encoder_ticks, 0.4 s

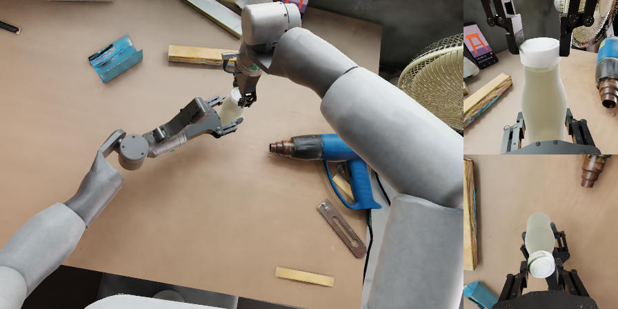R joints 106 3 -133 -58 -132 -15 -64, 514 -50 363, 0 0 -100, -92 -39 0, 36. L joints -13 13 33 -71 -15 -5 -24, 512 -47 258, 62 -76 -17, -77 -63 0, 53. Camera 154 29 1127, 28 -10 -95, 17 -97 15
3252,2078,532,1388,550,1881,1318,36,1899,2197,2421,1238,1878,1996,1775,53

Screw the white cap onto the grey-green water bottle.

3226,2081,577,1401,691,1562,1405,0,1899,2197,2421,1238,1878,1996,1775,11
